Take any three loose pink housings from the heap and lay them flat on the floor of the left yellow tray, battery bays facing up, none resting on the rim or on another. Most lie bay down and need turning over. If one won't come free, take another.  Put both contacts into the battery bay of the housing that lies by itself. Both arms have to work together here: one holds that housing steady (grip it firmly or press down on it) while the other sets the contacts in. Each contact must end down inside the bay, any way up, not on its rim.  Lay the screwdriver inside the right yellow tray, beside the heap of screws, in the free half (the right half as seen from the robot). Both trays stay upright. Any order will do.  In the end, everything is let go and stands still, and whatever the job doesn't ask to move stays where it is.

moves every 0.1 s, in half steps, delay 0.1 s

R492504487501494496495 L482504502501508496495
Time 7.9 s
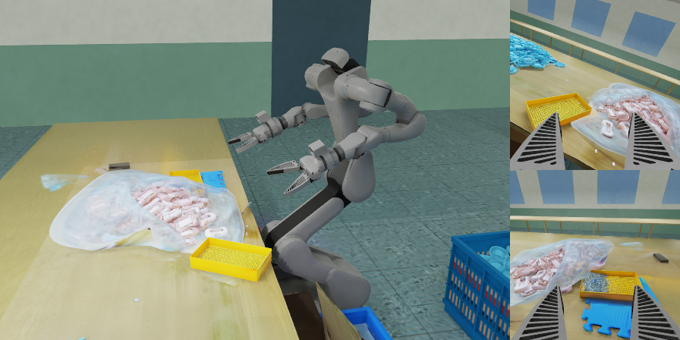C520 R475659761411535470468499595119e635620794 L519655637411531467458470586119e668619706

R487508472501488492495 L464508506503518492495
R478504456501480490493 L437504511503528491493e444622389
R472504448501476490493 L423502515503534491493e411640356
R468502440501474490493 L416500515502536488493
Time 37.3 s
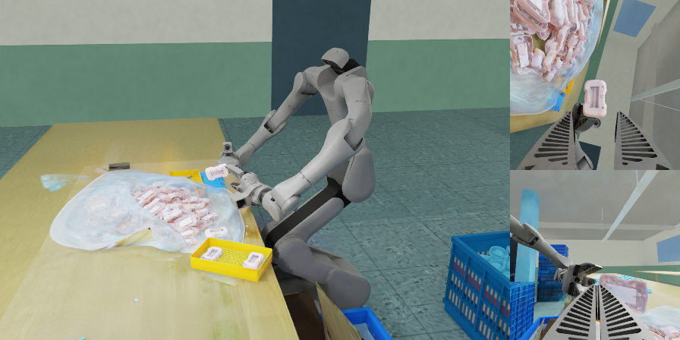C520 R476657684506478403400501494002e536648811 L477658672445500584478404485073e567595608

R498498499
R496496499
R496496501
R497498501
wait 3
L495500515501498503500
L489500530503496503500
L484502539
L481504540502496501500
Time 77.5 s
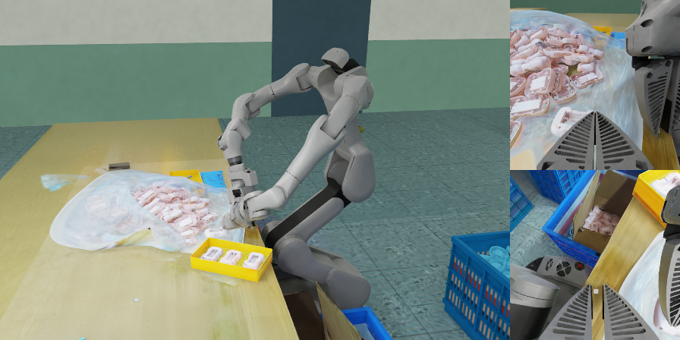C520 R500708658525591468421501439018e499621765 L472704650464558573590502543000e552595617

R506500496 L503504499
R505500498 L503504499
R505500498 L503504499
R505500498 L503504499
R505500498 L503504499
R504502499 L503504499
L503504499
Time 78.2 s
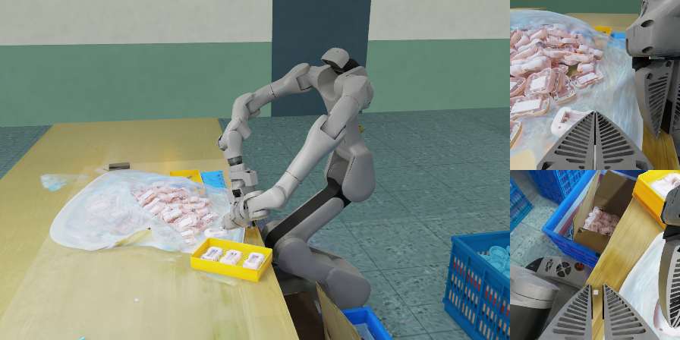C520 R500708657526591468421501439018e499621765 L472704650464558573590502543000e552595617

L503504499
L503504499
L503504499
L503504499
R500500500500500500495 L503504499
R500500500500500500495 L503504499
R500500500500500500495 L503504499
R500500500500500500495 L503504499
R500500500500500500495 L503504499
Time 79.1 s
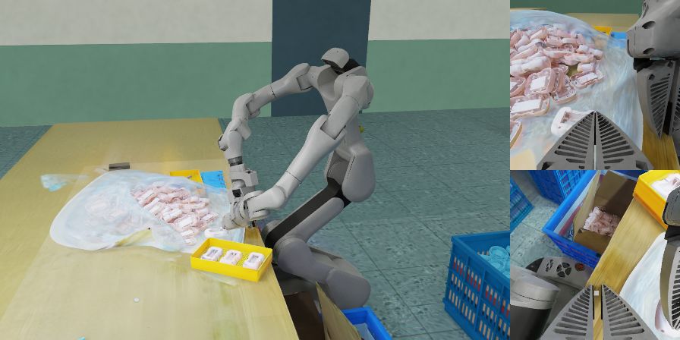C520 R500708657526591468421501439010e499621765 L472704650464558573590502543000e552595617

R500500500500500500495 L503504499
R500500500500500500495 L503504499
R500500500500500500495 L503504499
R500500500500500500495 L503504499
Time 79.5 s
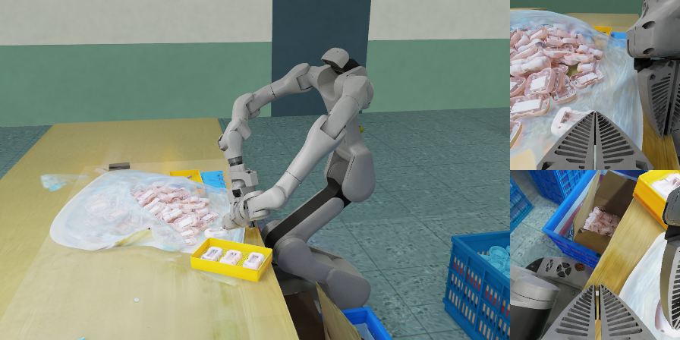C520 R500708657526591468421501439006e499621765 L472704650464558573590502543000e552595617

R500500500500500500509 L503504499
L503504499
L503504499
R492472499500504500500 L503504499
R483444500498506499500 L503504499
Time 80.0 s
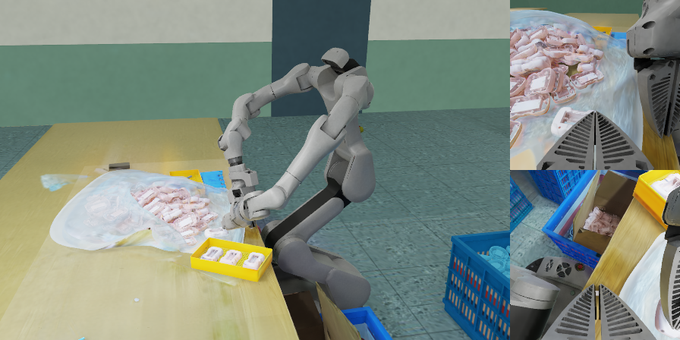C520 R501708658526591468421501439006e499621765 L472704650464558573590502543000e552595617

R442444501497520501500 L503504499
R413466507498532499500 L503504499
R399482509498538499500 L503504499
R398492512498540499500 L503504499
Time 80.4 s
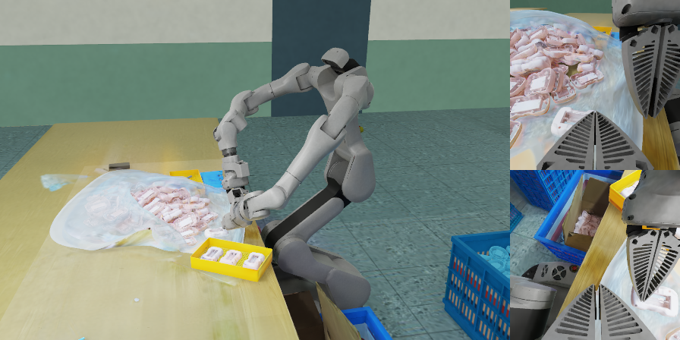C520 R487699658520590462411500454006e497619766 L472704650464558573590502543000e552595617

R399496502498540499500 L503504499
R399496492499540497500 L503504499
R426500450499526497500 L503504499
R453504417498514499500 L503504499
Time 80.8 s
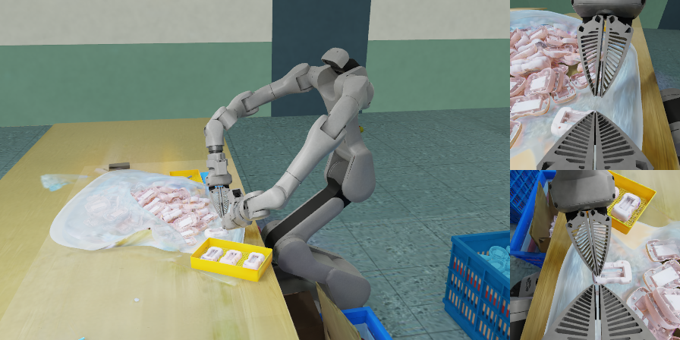C520 R470699656511590458403501476006e498619764 L472704650464558573590502543000e552595617

R478516424 L503504499
R490536452 L503504499
R492532480 L503504499
R498518493 L503504499
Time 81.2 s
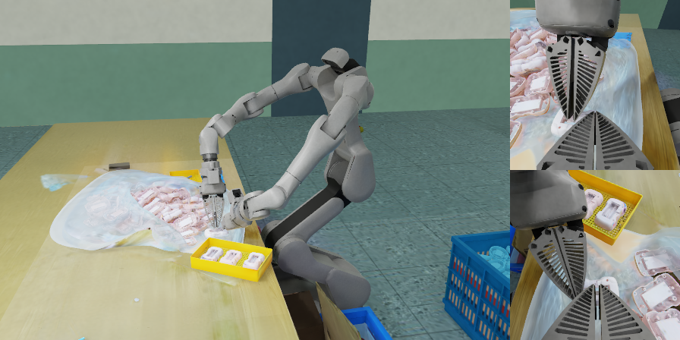C520 R466704644510589456402501480006e503618750 L472704650464558573590502543000e552595617

R496510501 L503504499
R495508502 L503504499
R495504502 L503504499
R495502502 L503504499
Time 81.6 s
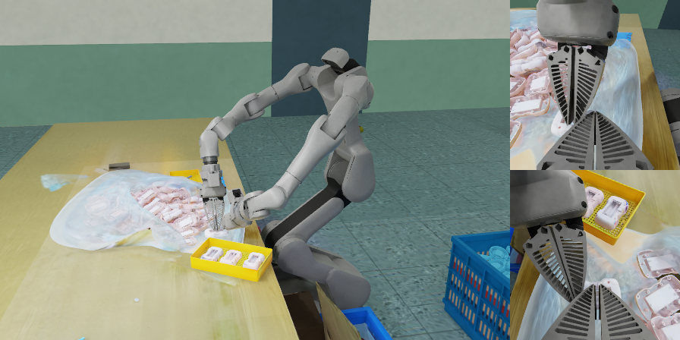C520 R466705644510589456402501480006e504618749 L472704650464558573590502543000e552595617

R495502502 L503504499
R495502502 L503504499
R495502502 L503504499
R496502501 L503504499
L503504499
L503504499
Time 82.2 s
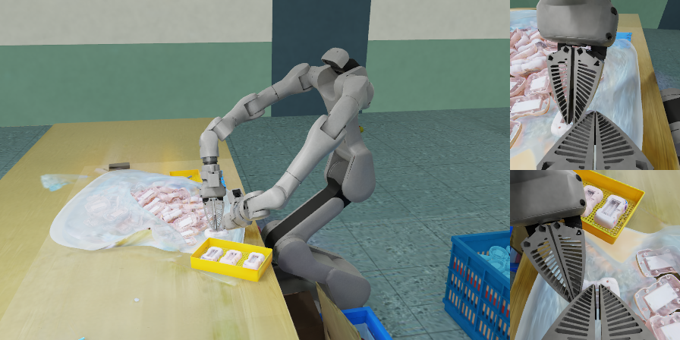C520 R465705644509589456402501480006e504618749 L472704650464558573590502543000e552595617

L503504499
L503504499
L503504499
L503504499
L503504499
R500498500500500500514 L503504499499500497507
R500498500500500500508 L503504499
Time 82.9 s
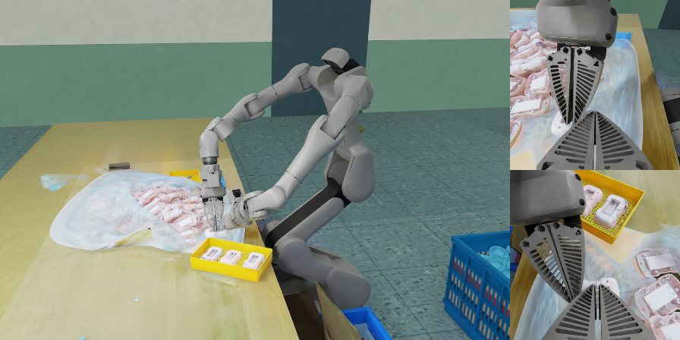C520 R465705644509589456402500480010e504618748 L472704650464558573590502543000e552595617

L503504497
L503504497
L503504499
L503504499
L503504499
L503504497
R501470515 L503504497
R501440528 L503504499
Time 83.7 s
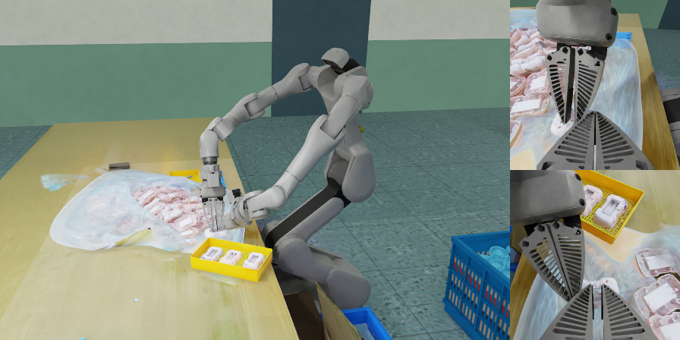C520 R465704644509590456402500480014e503618750 L472704650464558573590502543000e552594617

R495432573 L503504499
R494440612 L503504499
R490456624 L503492499
R493466614 L502480501
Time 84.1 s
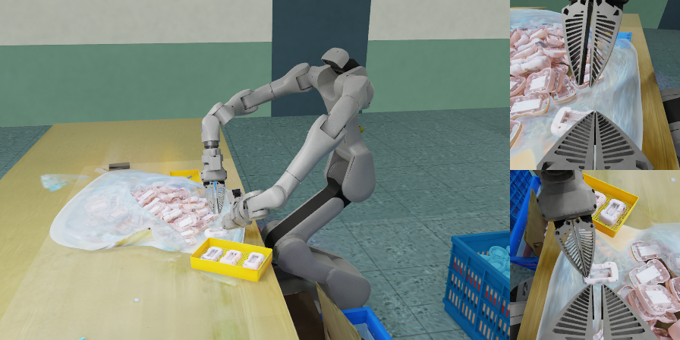C520 R466692659509589456402500479014e496617766 L472704650464559573590502543000e552594617

R495482566 L503454492
R497496527 L499432485
L499412472
L504402465
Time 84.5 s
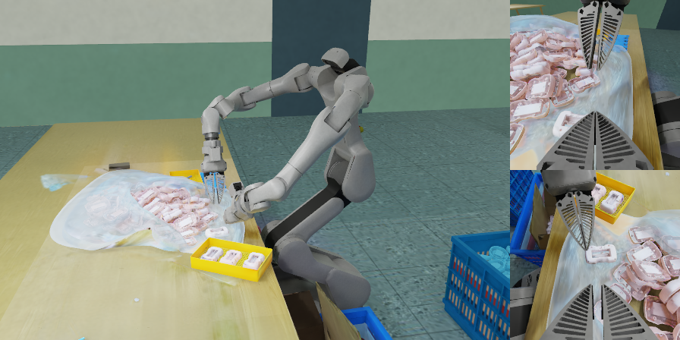C520 R465689670509590457402500480014e494616778 L474696649466559573590500543000e555586613

L500432477
L493468489e521486488
L497492497e511500493
hold
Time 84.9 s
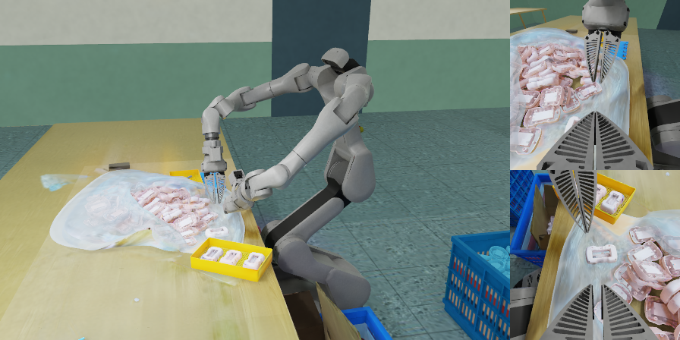C520 R465689670509590456402500480014e494616778 L474686645464559572590502543000e560578610

hold
hold
hold
hold
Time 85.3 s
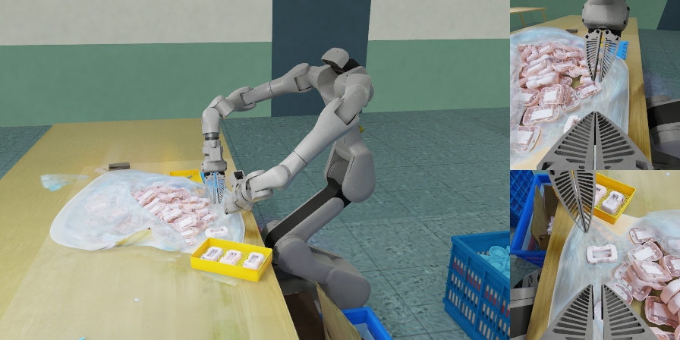C520 R465689670509589456402500480014e494616778 L475686645465559572590501543000e560579610

hold
hold
hold
hold
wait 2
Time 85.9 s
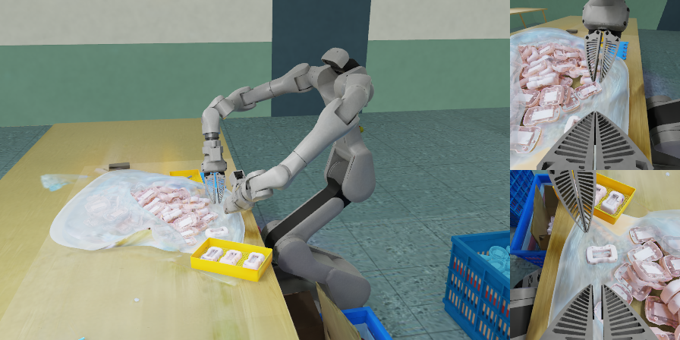C520 R465689670509589456402500480014e494616778 L474686645465559572590501543000e560579610

hold
hold
hold
hold
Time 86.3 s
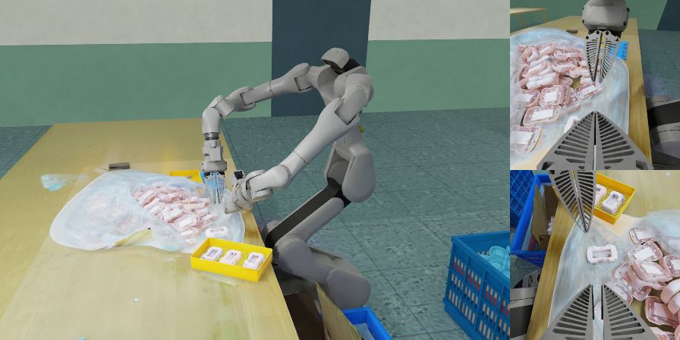C520 R465689670509589456402500480014e494616778 L474686645465559572590501543000e560579610

hold
hold
hold
hold
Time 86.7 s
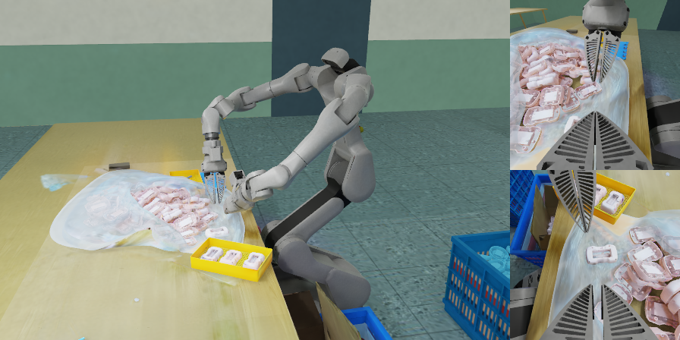C520 R465689670509589456402500480014e494616778 L474686645465559572590501543000e560579610

done
